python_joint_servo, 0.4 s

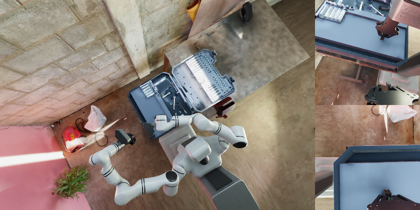R joints 123 106 -145 -27 -70 -86 153, 323 123 49, 4 5 -100, 100 -2 4, 1. L joints -43 -42 108 60 62 105 -109, 314 325 128, 1 -41 -91, -97 -24 10, 19. Camera 320 122 1086, 11 -6 -99, -51 -86 0
right.servo_j([2.143, 1.851, -2.536, -0.467, -1.217, -1.504, 2.669])
right.gripper.move(0.001)
left.servo_j([-0.749, -0.726, 1.882, 1.041, 1.074, 1.828, -1.898])
left.gripper.move(0.019)

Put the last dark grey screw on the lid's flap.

right.servo_j([2.211, 1.807, -2.510, -0.397, -1.193, -1.597, 2.630])
right.gripper.move(0.000)
